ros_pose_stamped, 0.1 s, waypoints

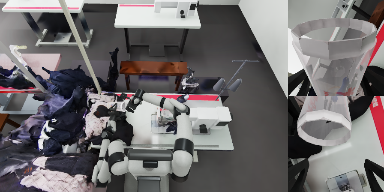R 440 140 268, 12 33 -94, 94 -34 0, 88. L 453 243 224, 96 -27 -5, -17 -45 -88, 72. Camera -129 19 1349, 52 2 -85, 3 -100 0
right_pose: {position: {x: 0.4397, y: 0.1402, z: 0.2678}, orientation: {x: -0.806, y: -0.565, z: -0.147, w: 0.100}}
right_gripper: {position: 0.0882}
left_pose: {position: {x: 0.4528, y: 0.2427, z: 0.2240}, orientation: {x: -0.566, y: 0.450, z: -0.636, w: 0.270}}
left_gripper: {position: 0.0725}

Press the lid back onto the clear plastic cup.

right_pose: {position: {x: 0.4413, y: 0.1381, z: 0.2683}, orientation: {x: -0.805, y: -0.564, z: -0.149, w: 0.105}}
right_gripper: {position: 0.0900}
left_pose: {position: {x: 0.4529, y: 0.2429, z: 0.2242}, orientation: {x: -0.564, y: 0.450, z: -0.638, w: 0.269}}
left_gripper: {position: 0.0681}
